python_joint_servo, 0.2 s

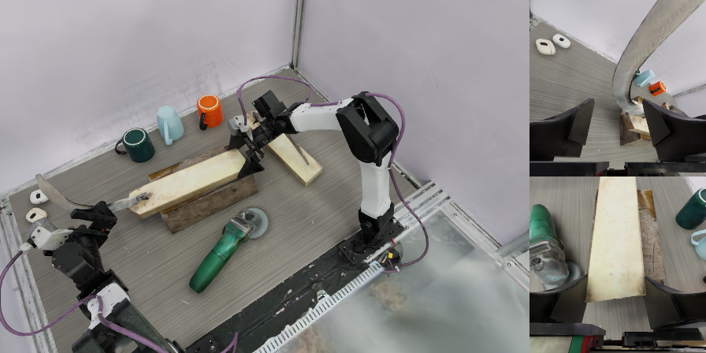R joints 12 109 69 -14 -60 -50, 388 -86 118, 11 92 -39, 99 -11 2, 84. L joints 12 79 28 45 17 -36, 402 319 188, 99 -9 -10, -1 -79 61, 83. Camera -163 177 969, 45 -31 -84, -56 -83 0
right.servo_j([0.206, 1.897, 1.212, -0.238, -1.053, -0.875])
right.gripper.move(0.084)
left.servo_j([0.217, 1.374, 0.485, 0.780, 0.293, -0.626])
left.gripper.move(0.083)

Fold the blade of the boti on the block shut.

right.gripper.move(0.062)
left.servo_j([0.154, 1.459, 0.603, 0.798, 0.234, -0.593])
left.gripper.move(0.082)
